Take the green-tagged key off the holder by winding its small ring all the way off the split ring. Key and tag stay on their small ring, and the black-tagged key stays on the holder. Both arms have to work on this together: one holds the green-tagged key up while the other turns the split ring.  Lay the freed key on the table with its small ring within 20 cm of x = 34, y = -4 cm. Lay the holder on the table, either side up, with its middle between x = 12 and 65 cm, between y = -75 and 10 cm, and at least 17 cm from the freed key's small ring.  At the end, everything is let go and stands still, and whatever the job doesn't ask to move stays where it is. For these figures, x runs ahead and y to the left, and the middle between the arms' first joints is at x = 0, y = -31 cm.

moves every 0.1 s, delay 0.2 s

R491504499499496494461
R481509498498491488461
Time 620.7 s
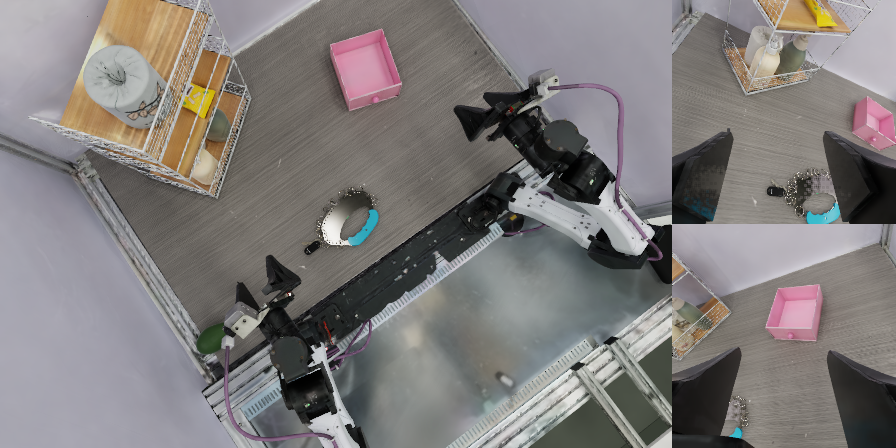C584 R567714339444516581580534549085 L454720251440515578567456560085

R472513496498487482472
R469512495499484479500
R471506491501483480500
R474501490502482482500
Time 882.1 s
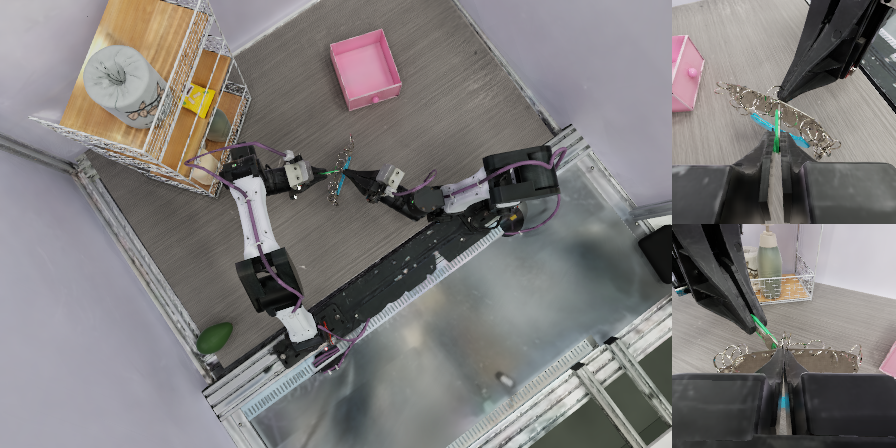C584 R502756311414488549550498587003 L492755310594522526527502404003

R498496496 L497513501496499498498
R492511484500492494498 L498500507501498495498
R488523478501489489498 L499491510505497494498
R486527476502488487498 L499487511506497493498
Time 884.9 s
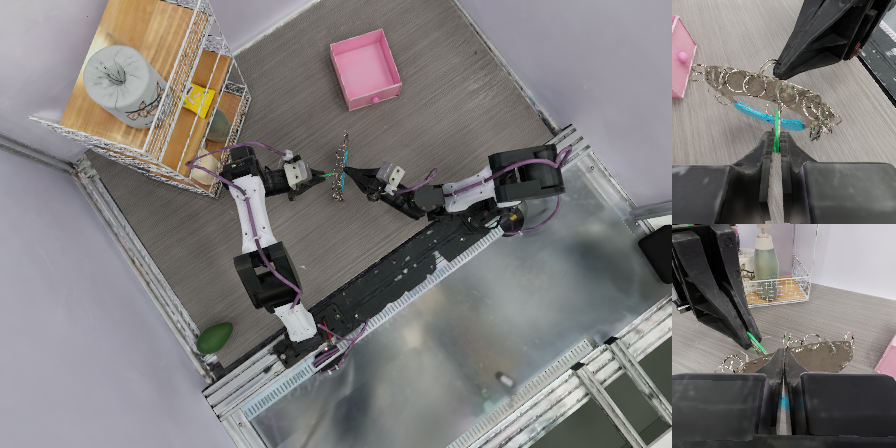C584 R502754312414489551551499586003 L491760310593524526528497404003

R500497500
R500498499
hold
hold
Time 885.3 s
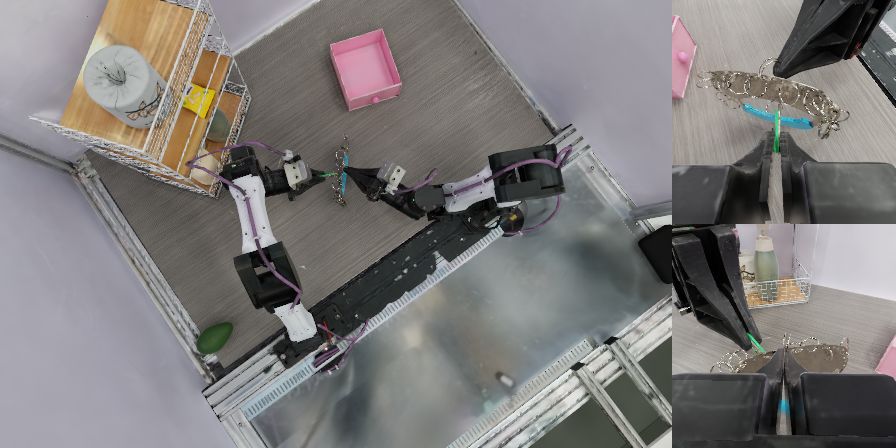C584 R502754312415488551551499586003 L491760310593524526528497404003

hold
hold
hold
hold
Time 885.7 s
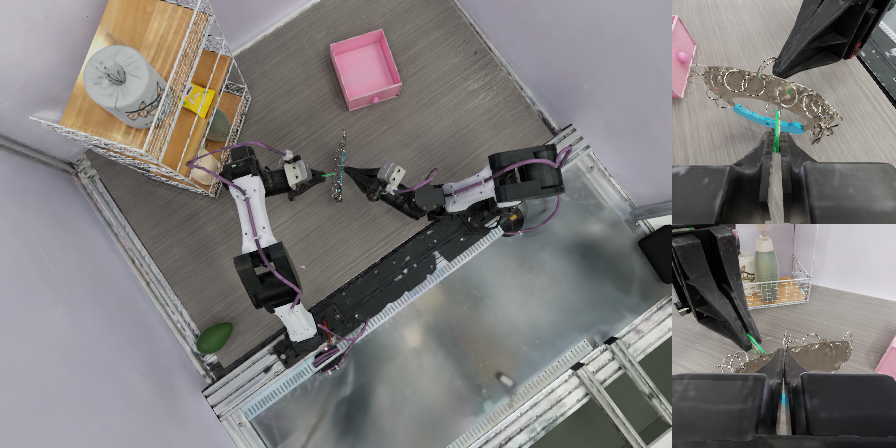C584 R502754312415488551551499586002 L491760309593524526528497404003

hold
hold
hold
hold
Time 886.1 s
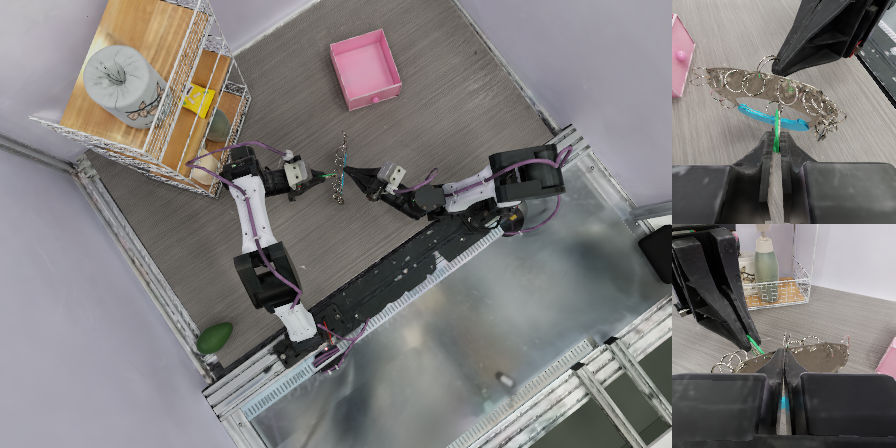C584 R502754312415488551551499586002 L490761309593525526528497404003

hold
hold
hold
hold
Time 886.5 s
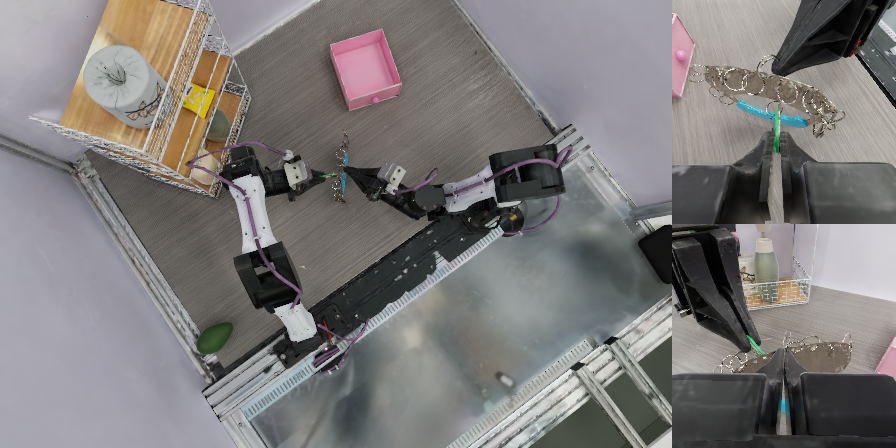C584 R503754312415488551551499586002 L490761309593525526528497404003

hold
hold
hold
hold
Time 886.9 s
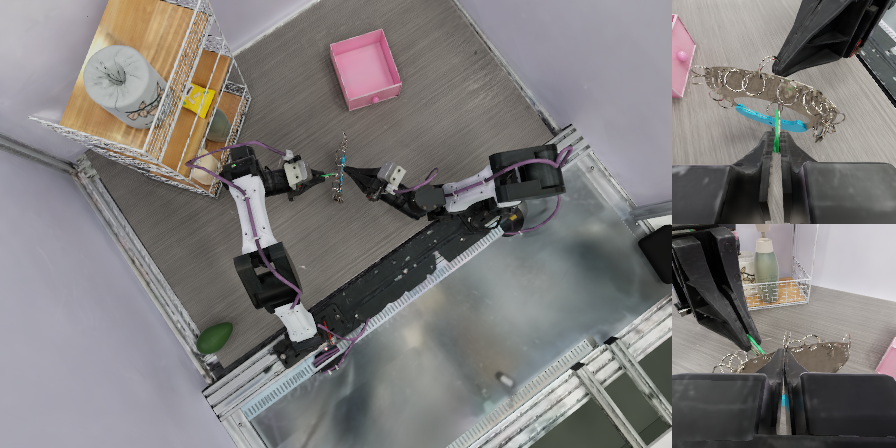C584 R503754312415488551551499586002 L490760309593525526528497404003

hold
hold
hold
hold
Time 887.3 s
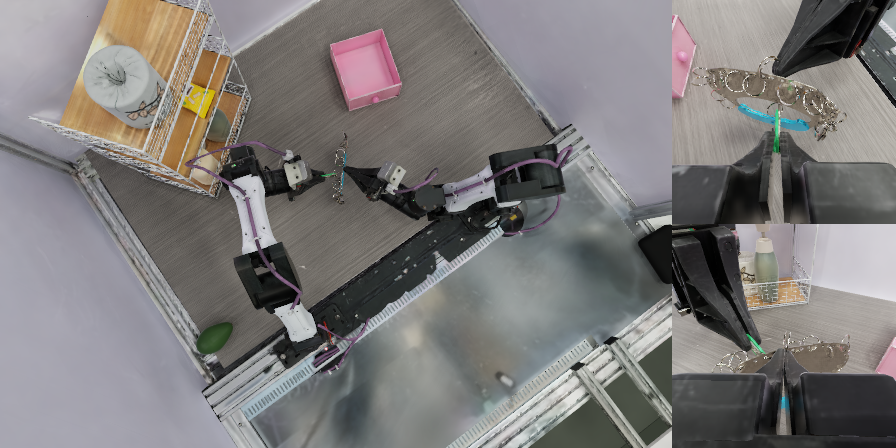C584 R503754312415488551551499586002 L490760309593525526528497404003

hold
hold
hold
hold
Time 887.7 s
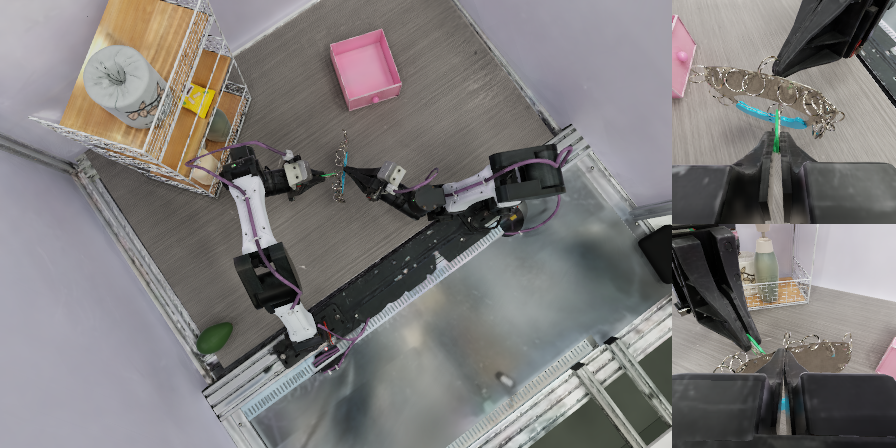C584 R503754312415488551551499586002 L490760309593525526528497404003

hold
hold
hold
hold
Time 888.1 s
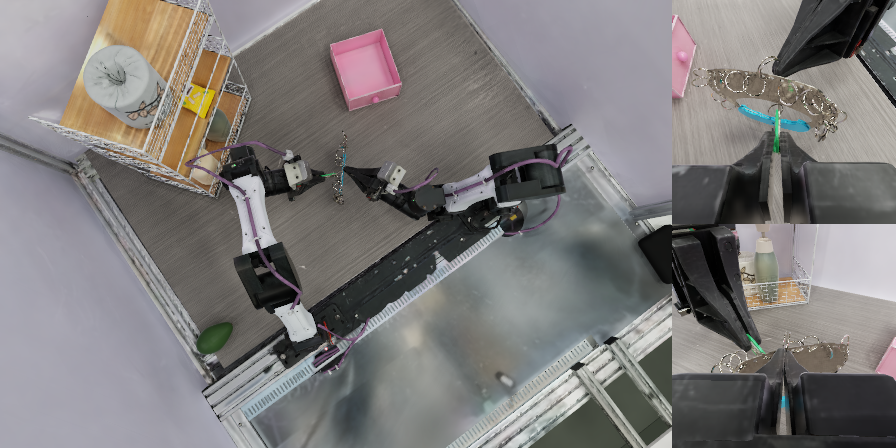C584 R503754312415488551551499586002 L490760309593525526528497404003

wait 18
R505501500 L495502492500494500498
R510502500500499500498 L490505483500488499498
R518507499498497496498 L484507476500483499498
R525513499496495490498 L480506478502481500498
R527524499493493484498 L477508484503480500498
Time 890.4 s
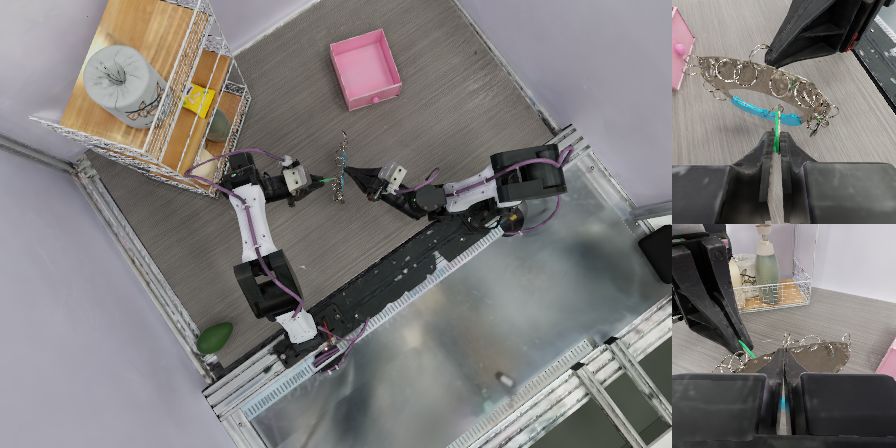C584 R503752312415487550551501586002 L489761305592526531533495406003

R524534499492492478498 L476514485502480499498
R514546500492491473498 L474517485501480499498
R507557502492491468498 L472517485502480500498
R491555502492491468498 L470517484502480500498
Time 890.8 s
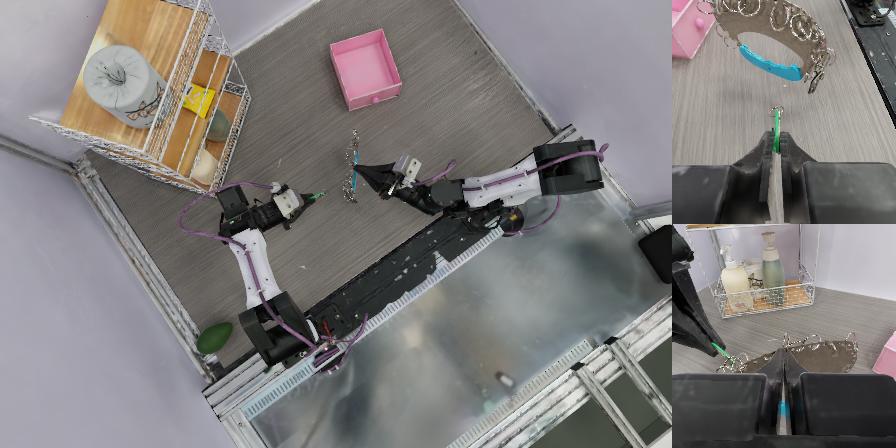C584 R509747312412491546546505589002 L483762296583525550552495415003

R477544501491491471498 L469518482502480501498
R464533500491491474498 L468520481501481501498
R459534501491491475498 L468521480501481501498
R473536500493493478498 L477518486500487501498
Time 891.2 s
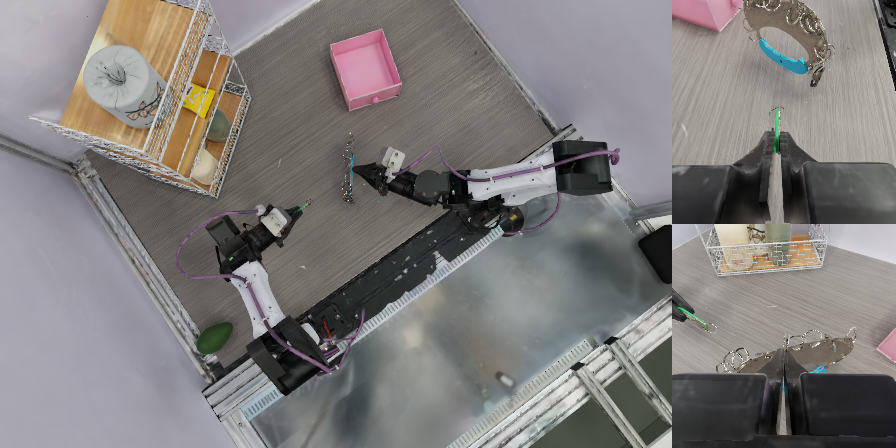C584 R505755313409514539540501592002 L474765289571524567569496428003

R476542501493494478498 L478519485500488501498
R476543501493494478498 L476519485500487501498
R477538503494496482498 L480520484500489501498
R478543506494496481498 L476522481500487501498
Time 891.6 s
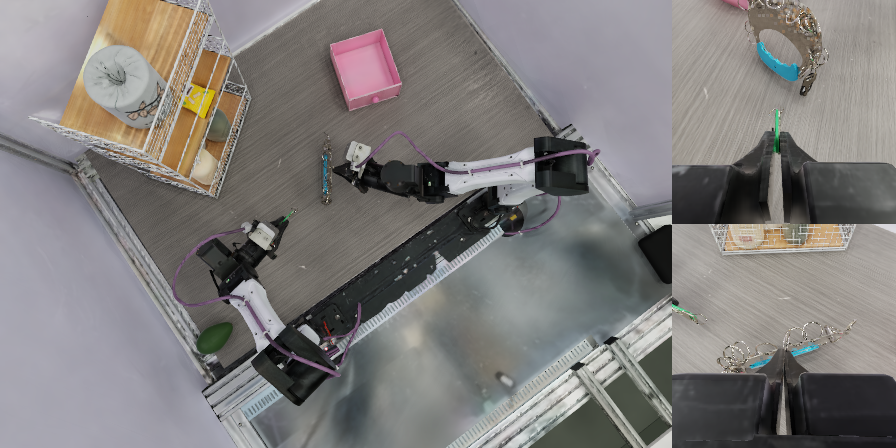C584 R494760313410531531533500594002 L465769283559524577580496440003

R483552505495496479498 L474522481501487502498
R488551505495496480498 L479521484501489502498
R494559505496496478498 L477522482501489502498
R502563505496496476498 L479522484501490502498
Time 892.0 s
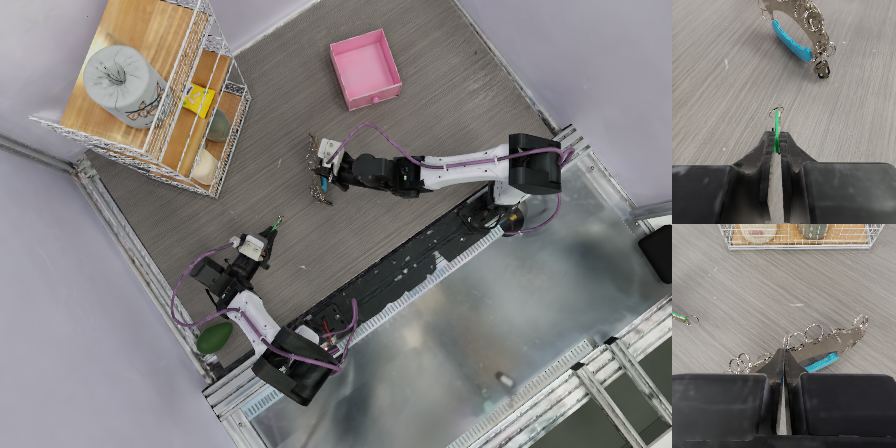C584 R482762313411539525528502596002 L457773278546524585589495454003

R503560506496497477498 L479523483501490501498
R502555505497496479498 L489527488500494500498
R503545505498496483498 L498526494
R503540505499495485498 L504524499
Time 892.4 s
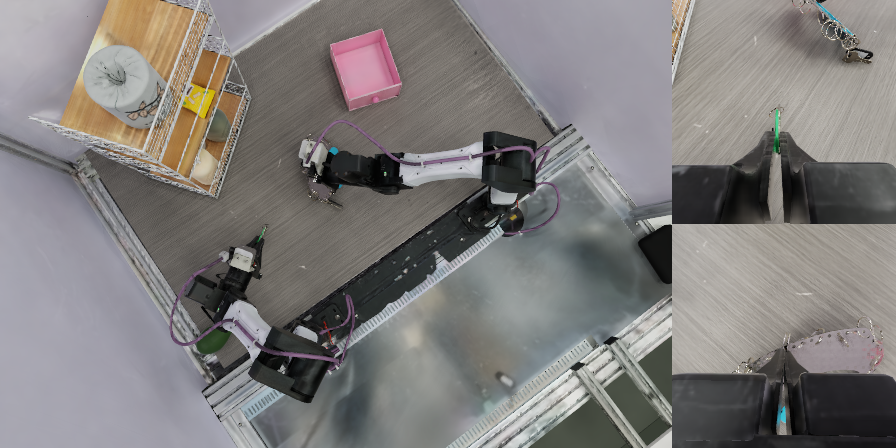C584 R478773313417552520524502597002 L448776272534524591594496466003

R505535505499496488498 L505520499
R506533505499497488498 L505518499
R507532505499498489498 L504517500
R506531505499498489498 L505518499
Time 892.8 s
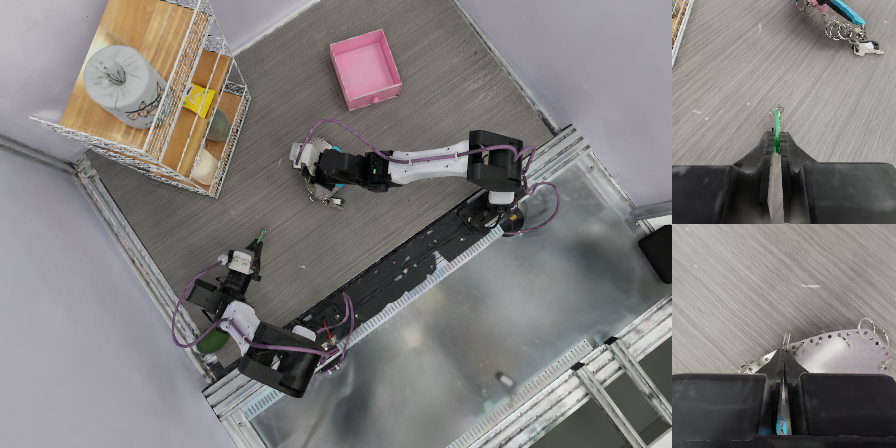C584 R476779313421559516521501598002 L447781272533525591594496467003

R507530505499498490498 L506517499
R506529506500499490498 L506515499
R504528506500500491498 L506514499
R503527506500500492498 L506514499
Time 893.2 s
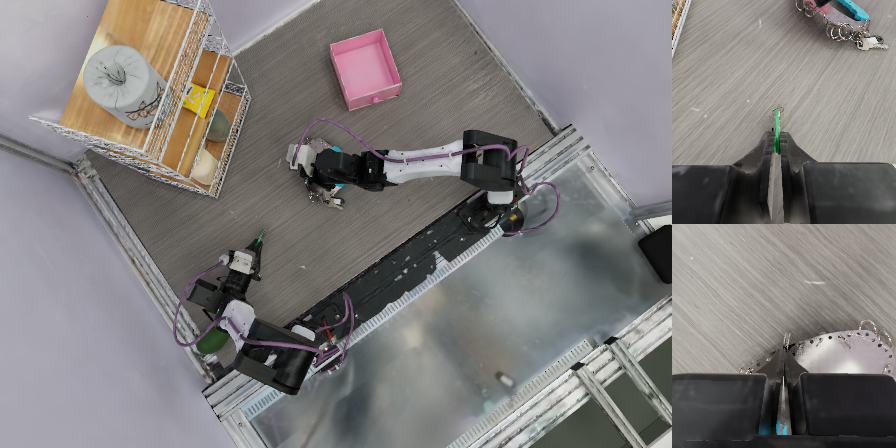C584 R475782313422561514518501598002 L447783272533525591594497467003

R505525506500500493498 L507513498
R507523506500500493498 L507512498
R508521506500500493498 L507511498
R508521506500501493498 L507511499
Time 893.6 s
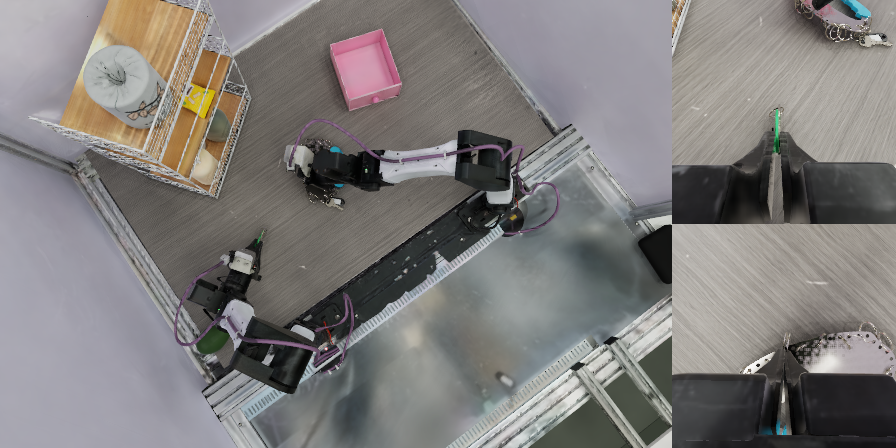C584 R474784313423563513518501598002 L447784272532525591594498467003

R508521506500501493498 L507511499
R508521506500501493498 L506509499
R508519506500501494498 L504504500
R507515504500500495498
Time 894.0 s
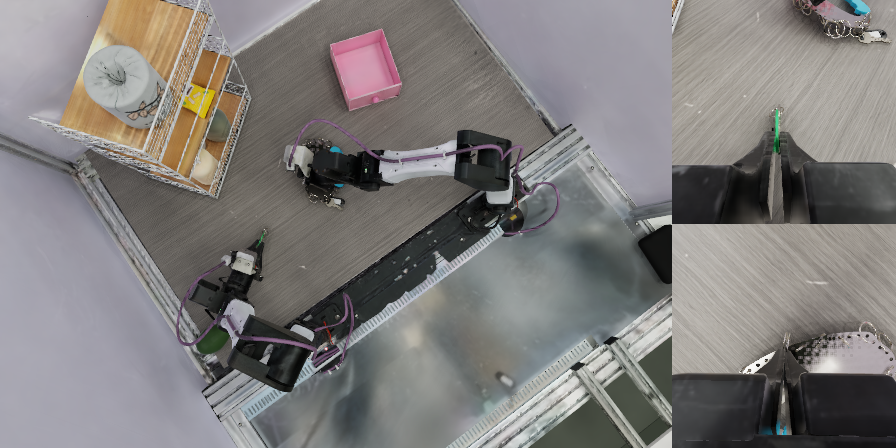C584 R474784313423563513518501598002 L448786271533525591594497467003

R506510501500500496498
R505507499 L502499501
R505506497 L502499500
R504506498 L502499500
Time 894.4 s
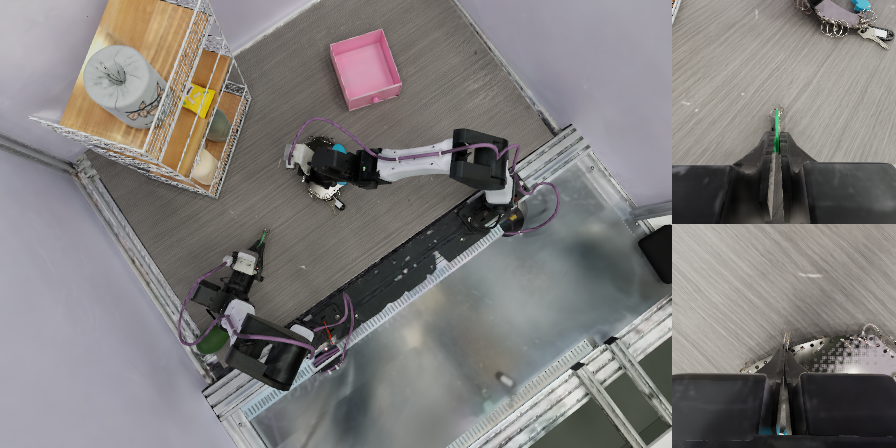C584 R475787315425565514519500598002 L448787271533525591594497467003

R504506498
R504506499
R504506499
R504506500
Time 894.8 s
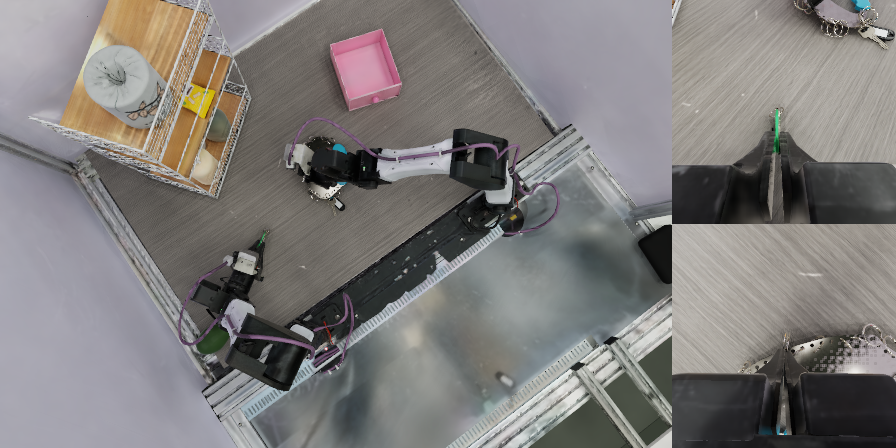C584 R475787315426565514519500598002 L448787271533525591594498467003

R504506500
R504506500
R504505499
R504505499
R504505499
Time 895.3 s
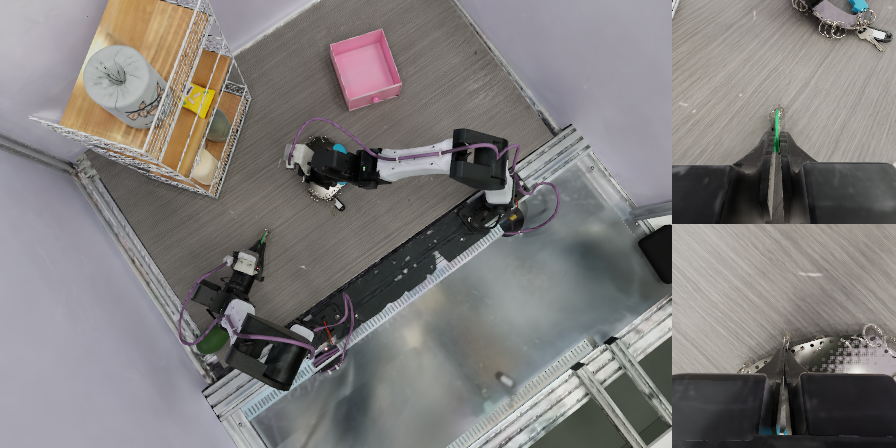C584 R475787315426565514519500598002 L448787271533524591594497466003

R504505500
R504505500
R504505500
R503505500
R500504500
R496504500 L499500500
R495504500
R493503501 L499501500
R491499501
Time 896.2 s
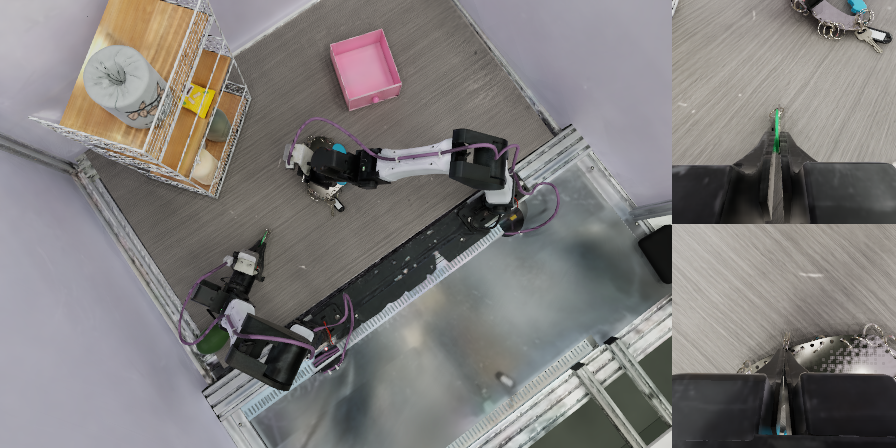C584 R475788315426566514519500598002 L449787271533524591594497466003

R490498501
R490498501
R492497501
R493498501
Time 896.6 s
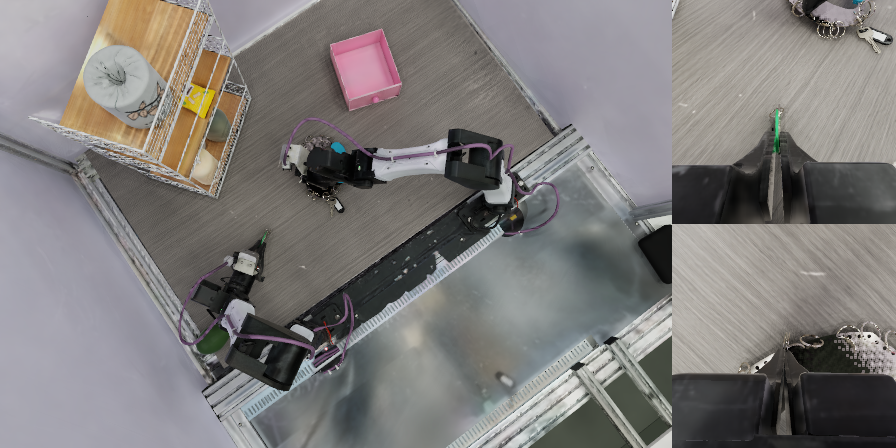C584 R474789315428568514519500598002 L449787271533524591594497466003

R494497501
R494497501
R494497501
R494497501
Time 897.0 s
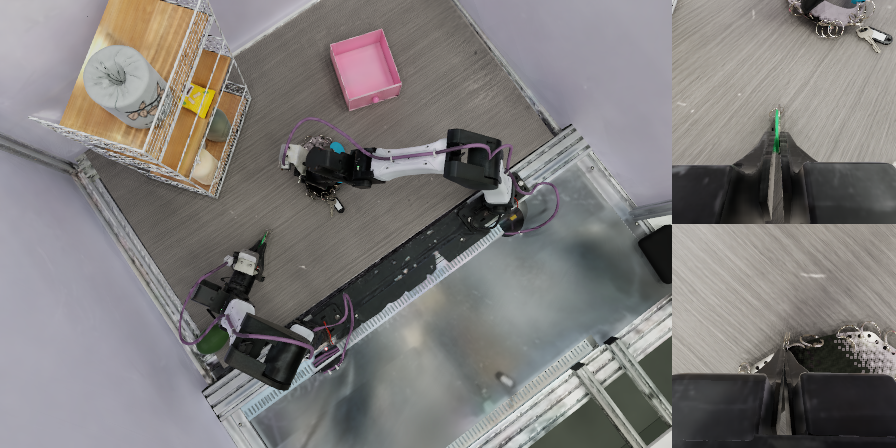C584 R473789315428568514519500598002 L449787271534524591594496466003

R494497501
R494498501
R494497501
R494497501
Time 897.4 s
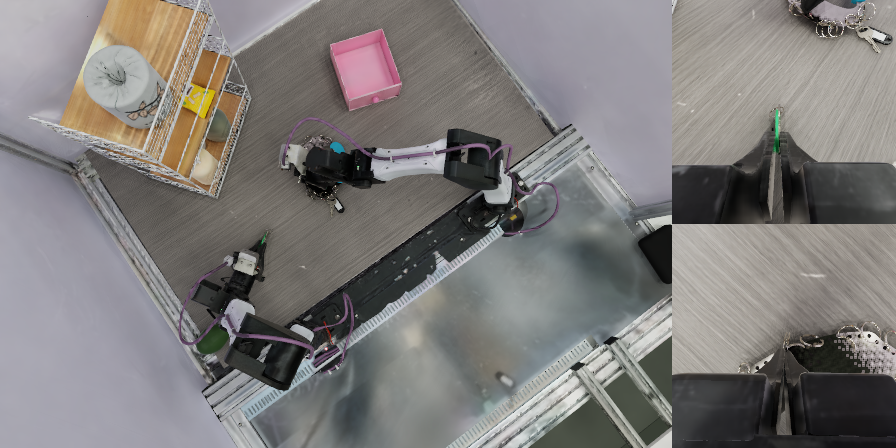C584 R473789315428568514519500598002 L449787271534524591594496466003

R494497501
R494497501
R494497501
R494497501
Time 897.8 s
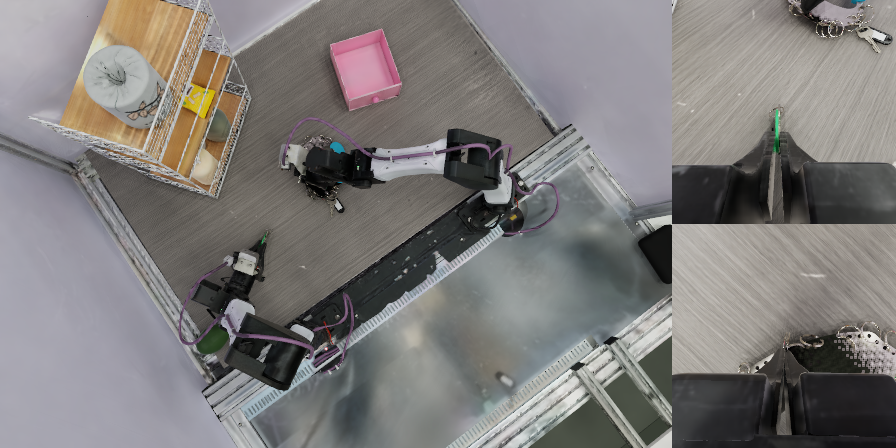C584 R473789315428568514519500598002 L449787271534524591594496466003

R494497501
R494497501
R494497501
R494497501
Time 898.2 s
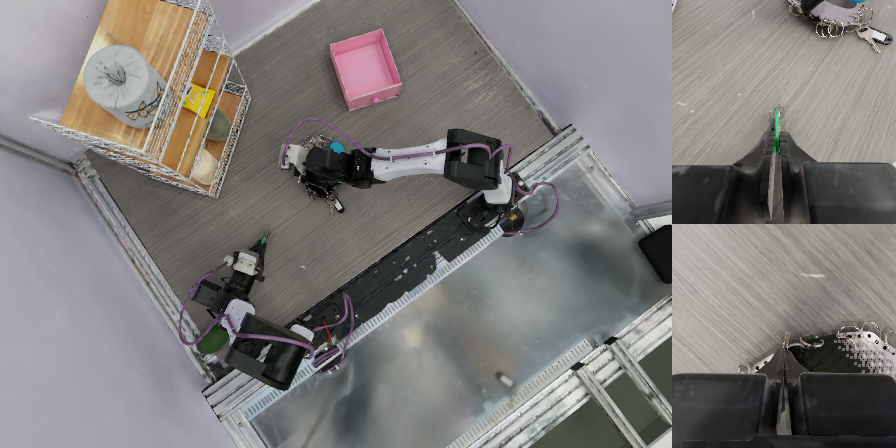C584 R473789315428568514519500598002 L449787271534524591594496466003

R494497501
R494497501
R494497501
R494497501
R494497501
R494497501
R494497501
R494497501
R494497501
R494497501
R494497501
R494497501500500503514 L500500501500500500536
R494497501500500503512 L500500501500500500536
R494497501500500503510 L500501500500500500530
R494495500500500503500
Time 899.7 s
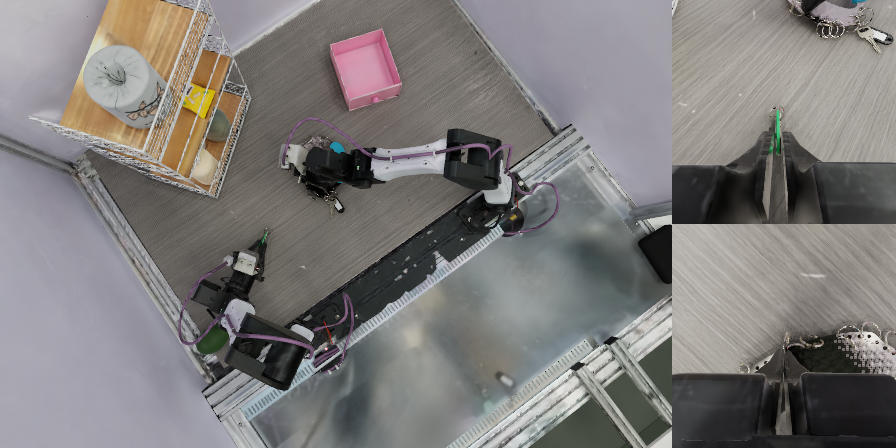C584 R473790315428568514519500598008 L448787271533524591594497466022

R494494500500500503500
R494494500500500503500
R494494501500500503500
R494492501500500503500
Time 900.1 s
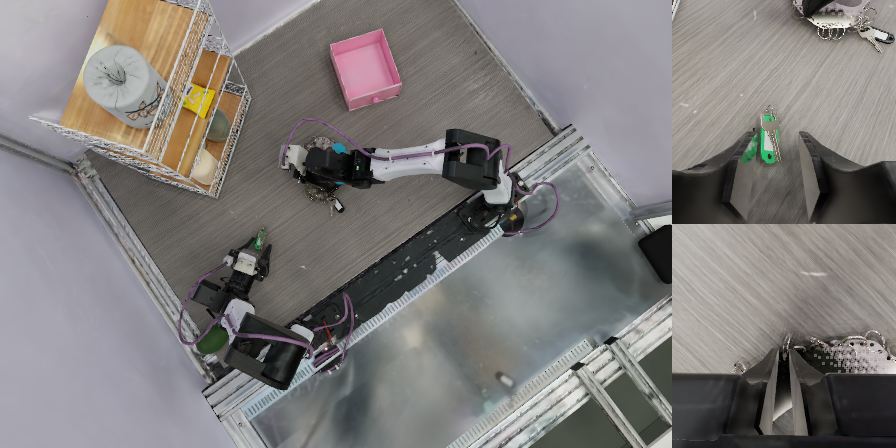C584 R473790315429569514519500598014 L448787271533524591594498466038

R494490501500500503500
R501483499501500503500 L499495493
R507475497501500503500 L496489487
R520460495500500503500 L495474483
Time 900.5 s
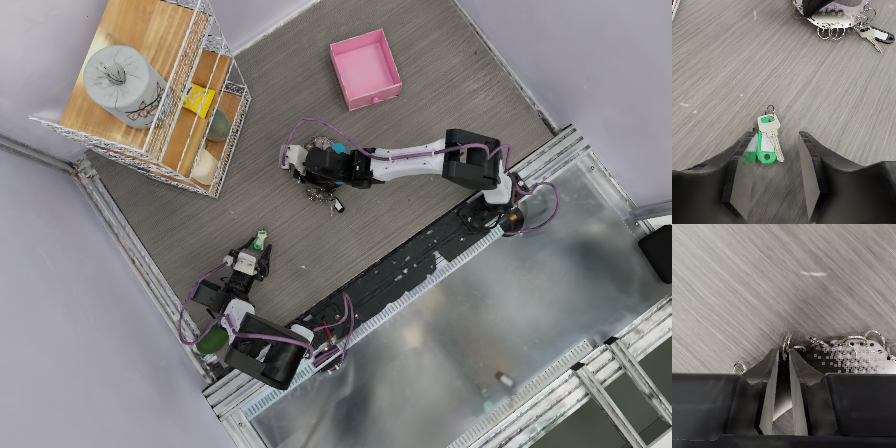C584 R473790315429569514519500598014 L448787271534524591594497466038

R533446494 L496463480
R543432491501500504500 L505452481
R543422490501500507500 L511443483500502497500
R543422490501500508500 L515442487500502496500
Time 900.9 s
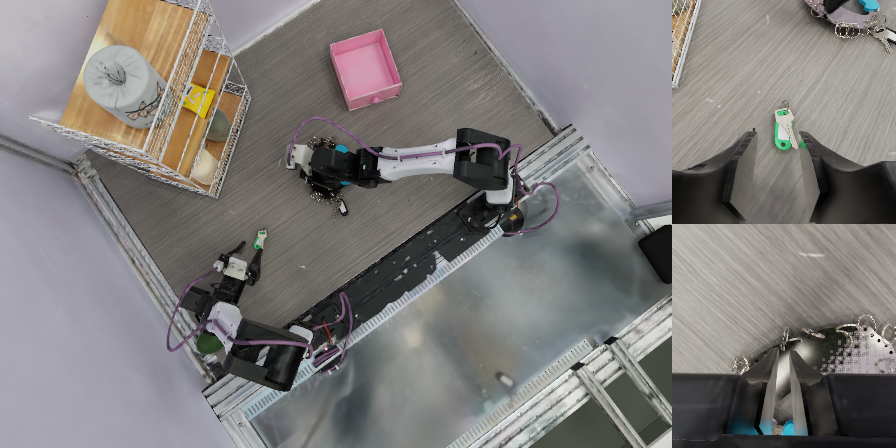C584 R480786314431571513519500598014 L442780268532525592595500467038

R545428489501500506500 L516443490500502495500
R544441489500500504500 L516454492499501494500
R541451489500501503500 L514463493499501494500
R529468492 L512477494499500495500
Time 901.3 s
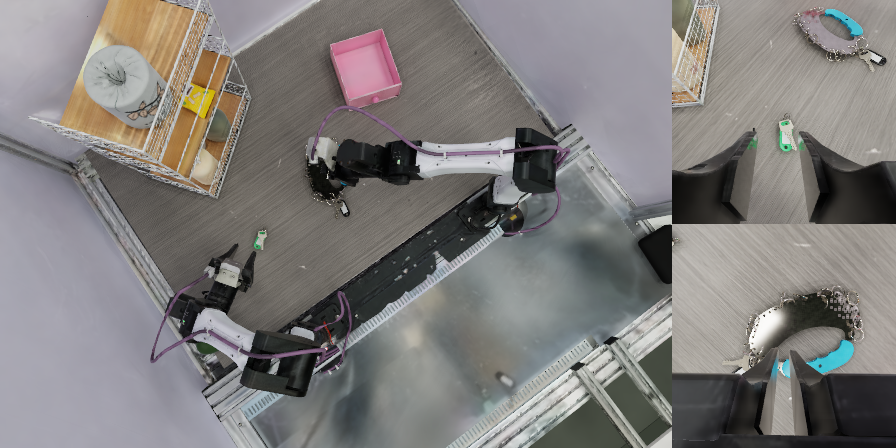C584 R493766312429569513518500598014 L442764266533524591594502466038

R517480494 L510486495499500496500
R508488497501501503500 L508493496499500497500
R503490498501501504500 L506494497
R501487499501501506500 L505494497
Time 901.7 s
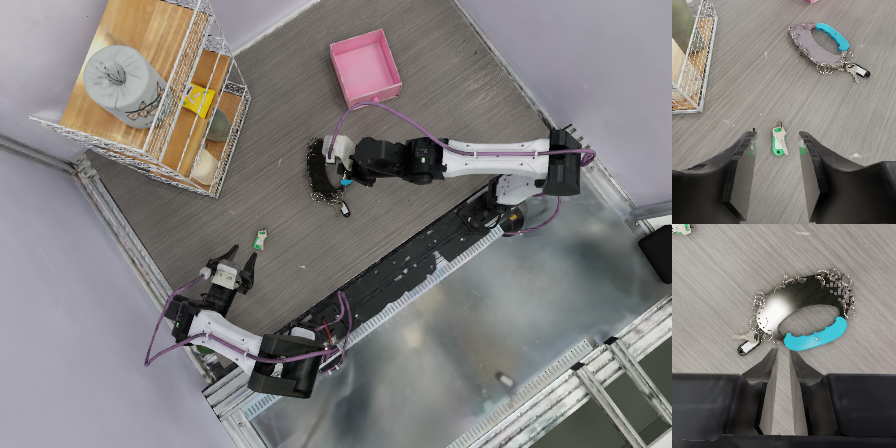C584 R501758310430570512517500598014 L444758265534524591594498465038

R499486499501501506500 L504494497
R498484499501502507500 L503495498
R496483500501502507500 L501497499
R495488501501501506500
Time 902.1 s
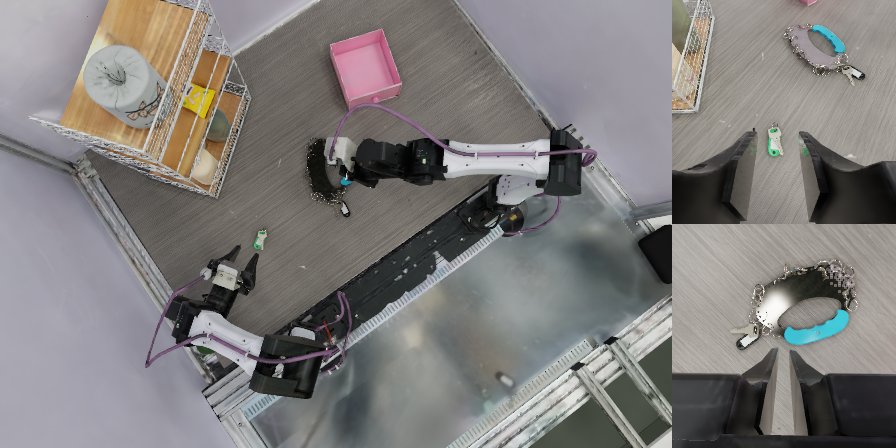C584 R503759310431571512517500598014 L445757264534524591594497465038

R495494502501501503500
R497500502
R499502501
R499503500
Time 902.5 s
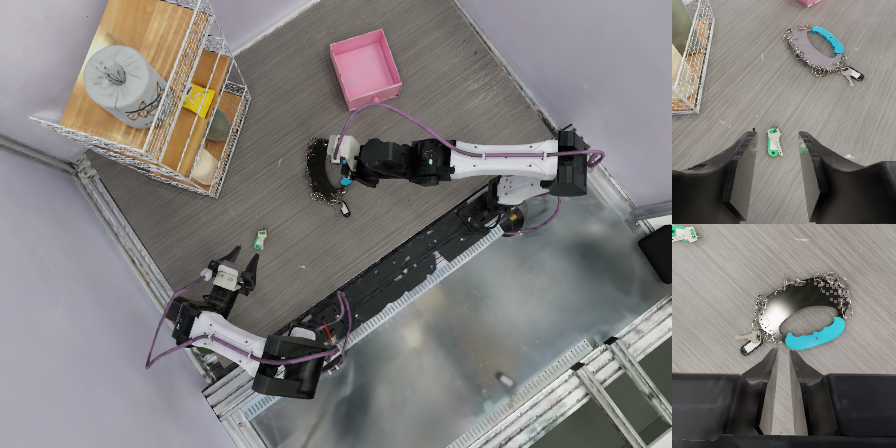C584 R502755310427567514519500598014 L445756264534524591594497465038

R499503500
R499503500
R499503500
R499503500
R499503500
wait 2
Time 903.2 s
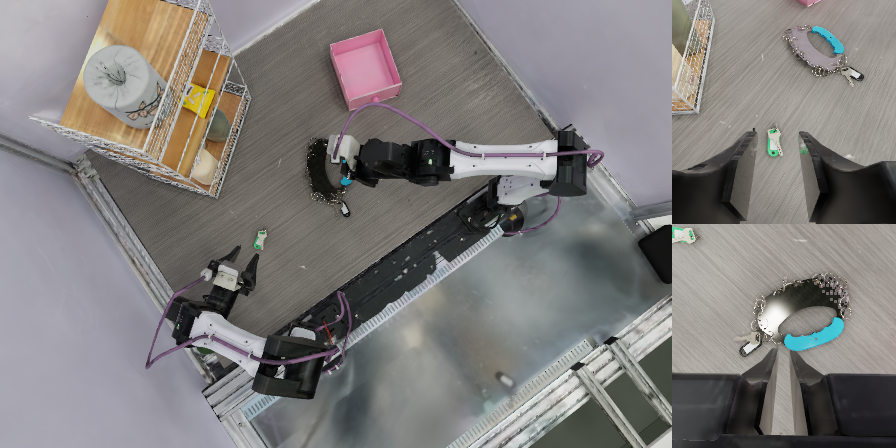C584 R502755310427567515519499598014 L445756264534524591594498465038

hold
hold
hold
hold
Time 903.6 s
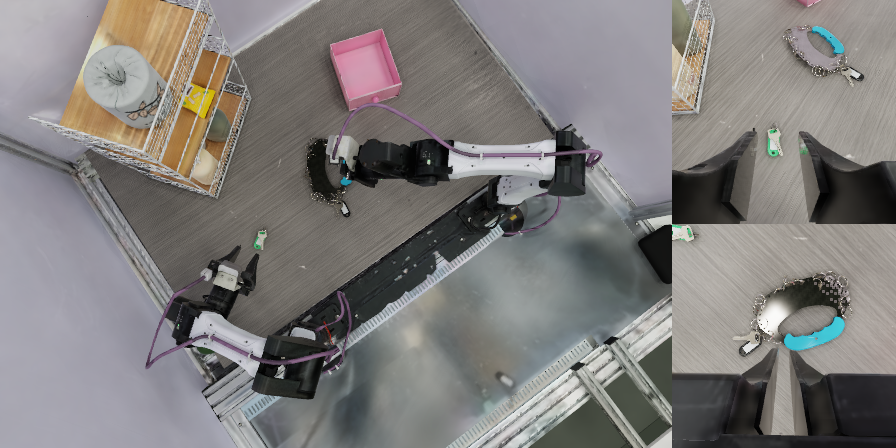C584 R501756310427567514519499598014 L445756264534524591594498465038

hold
hold
hold
hold
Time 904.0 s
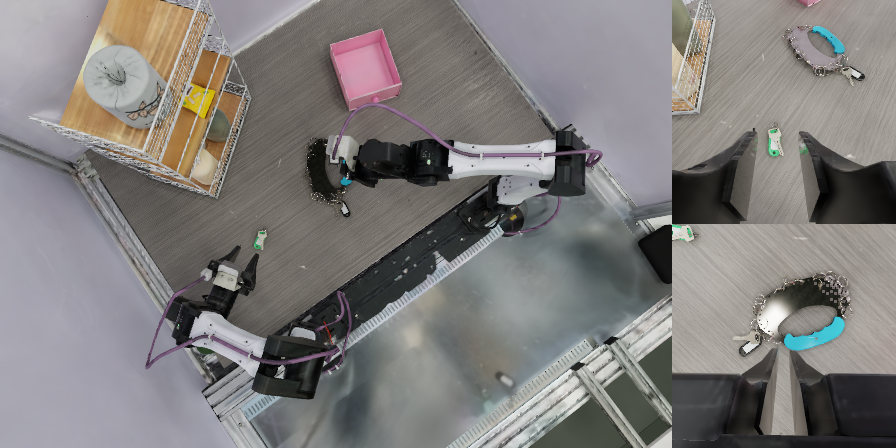C584 R501756310427567514519499598014 L445756264534524591594498465038

hold
hold
hold
hold
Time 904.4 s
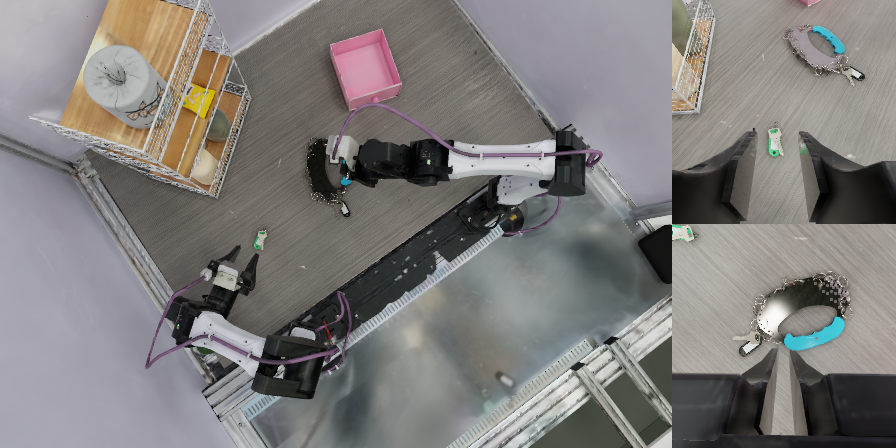C584 R501756310427567514519499598014 L445756264534524591594498465038

hold
hold
hold
hold
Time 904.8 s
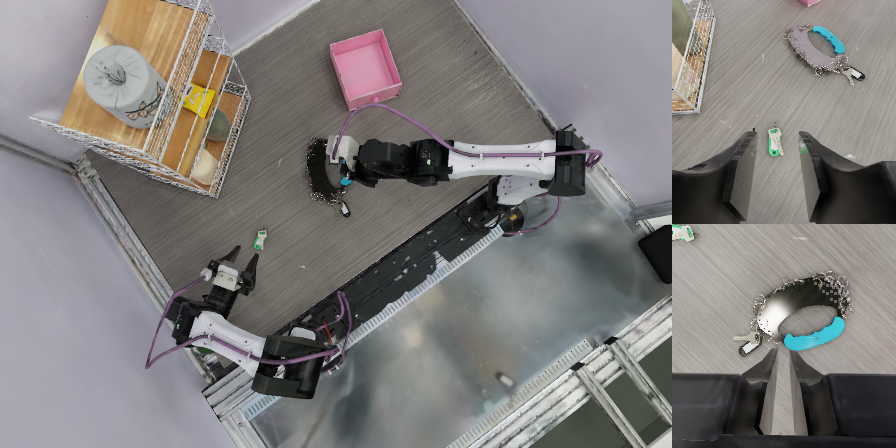C584 R501756310427567514519499598014 L445756264534524591594498465038

done
